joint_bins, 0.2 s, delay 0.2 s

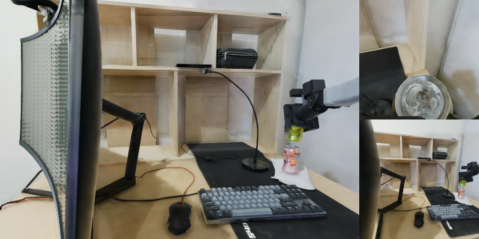R joints -20 127 113 -11 0 0, 592 -219 204, 85 -31 -43, -34 -94 0, 65. Camera -59 396 369, 97 -16 -16, -16 -99 1

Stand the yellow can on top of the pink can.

128 128 123 133 128 128 203
